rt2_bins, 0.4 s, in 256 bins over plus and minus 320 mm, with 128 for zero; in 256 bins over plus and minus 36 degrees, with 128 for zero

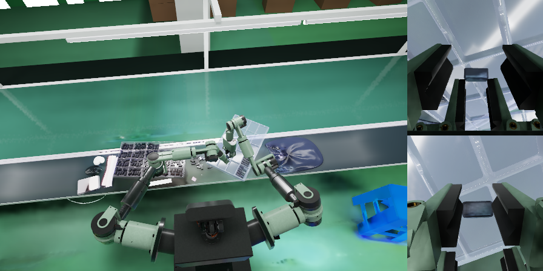R 512 -189 81, 0 -6 -100, -82 -56 3, 25. L 479 -143 90, 20 -29 -94, 82 57 0, 41. Camera -186 23 1361, 56 -3 -83, -10 -100 -3

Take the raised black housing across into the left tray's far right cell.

0 124 134 133 128 128 128 187 127 128 128 129 128 128 120
